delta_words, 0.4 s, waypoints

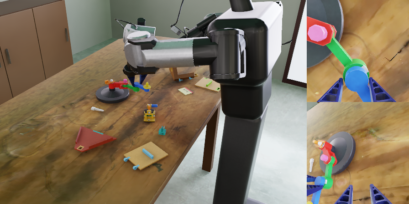R 50 628 1477, -86 51 3, 35 55 76, 22. L -77 703 1336, -9 95 29, 93 -2 36, 33. Camera 788, 0 51 86, 100 0 0

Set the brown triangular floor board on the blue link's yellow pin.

R right 12 down 8 away 19 tipnear 6 cw 6 tipright 14 open 1 L right 3 up 32 near 11 tipaway 0 close 1
